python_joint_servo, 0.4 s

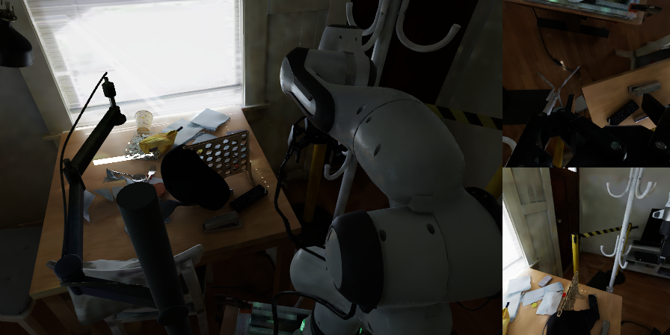R joints 6 -42 5 -140 7 94 1, 298 86 398, -10 6 -99, -15 99 7, 88. Camera -404 153 986, 74 11 -66, 14 -99 0
arm.servo_j([0.099, -0.730, 0.091, -2.448, 0.121, 1.633, 0.025])
arm.gripper.move(0.088)

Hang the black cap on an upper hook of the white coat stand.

arm.servo_j([0.195, -0.616, 0.098, -2.413, 0.190, 1.729, -0.123])
